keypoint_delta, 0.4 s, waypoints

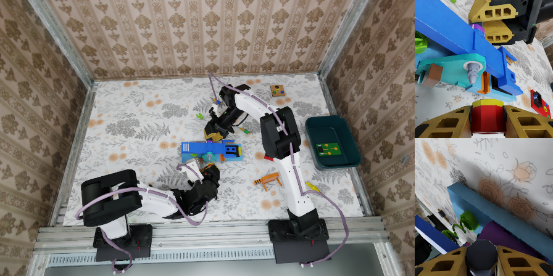R -13 874 497, -64 67 -37, 72 70 3, 21. L -9 857 359, 31 37 88, 75 -66 2, 24. Camera 939, -2 87 49, 100 2 0

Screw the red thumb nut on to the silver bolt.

R500500500503503500497497500 L499508509489509501510491501
